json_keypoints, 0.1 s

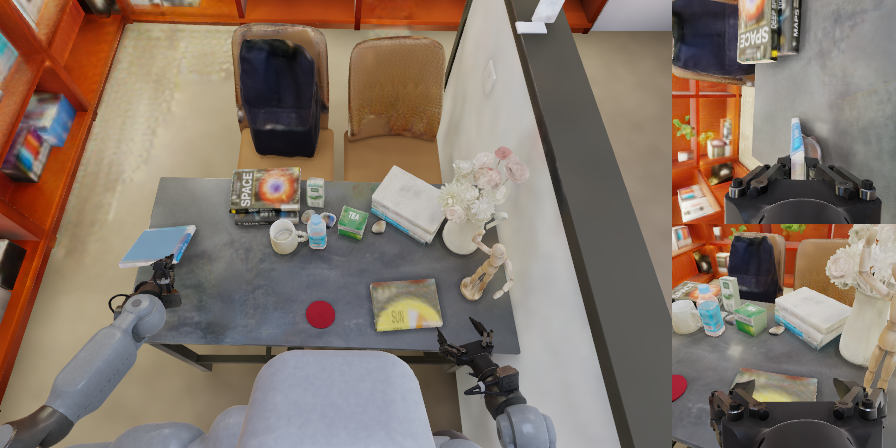R 302 -326 235, 80 23 -55, 28 -96 0, 89. L 516 449 137, 78 8 -62, -61 -7 -79, 15. Camera 45 -37 1296, 45 1 -89, 1 -100 0
{"right": {"points": [205.9, -353.6, 301.6, 286.8, -273.7, 234.8, 317.1, -378.9, 235.3]}, "left": {"points": [422.0, 438.9, 210.7, 505.1, 447.8, 122.8, 526.6, 450.2, 150.3]}}

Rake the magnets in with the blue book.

{"left": {"points": [383.5, 436.2, 204.7, 469.8, 443.4, 121.0, 482.4, 444.7, 136.5]}}
